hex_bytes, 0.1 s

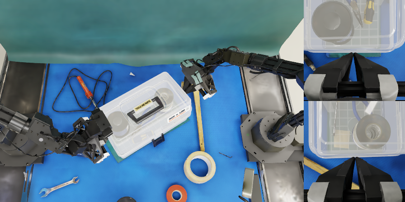R 140 887 431, -51 83 -24, -52 -7 85, 0. L -143 896 255, 45 84 32, 54 3 -84, 0. Camera 1018, 2 91 40, 100 -2 0

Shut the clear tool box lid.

7E27EC82181080A81EFFF7E88138227F38057FAFFF
